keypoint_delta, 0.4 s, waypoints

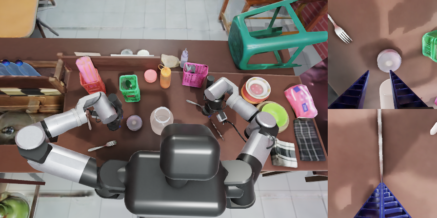R 284 1124 393, 10 97 -22, -88 -2 -47, 3. L -227 1002 318, 0 99 10, 20 -10 97, 43. Camera 1144, 1 93 37, 100 -1 0

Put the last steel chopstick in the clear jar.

R487383473430505547446501542 L500500500499500495501500504
